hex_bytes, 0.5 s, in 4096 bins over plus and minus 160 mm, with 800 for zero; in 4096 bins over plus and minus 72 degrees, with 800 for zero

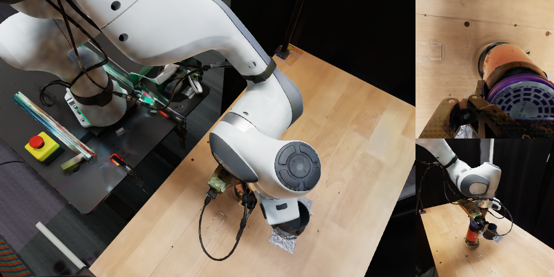R 119 679 210, -1 98 22, 54 -18 82, 71. Camera 795, 0 89 45, 100 0 0

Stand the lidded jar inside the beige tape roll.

79A7938138087F57FCA1F
